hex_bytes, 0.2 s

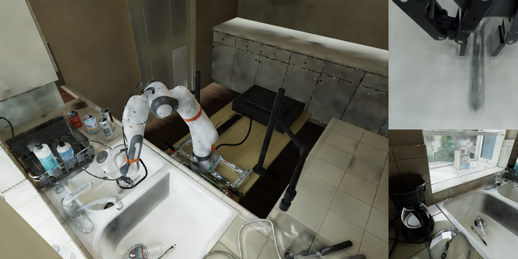R -402 1179 847, 18 96 23, -79 0 62, 35. Camera 1001, 0 66 75, 100 0 0

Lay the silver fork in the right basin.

7727E261C800800800992
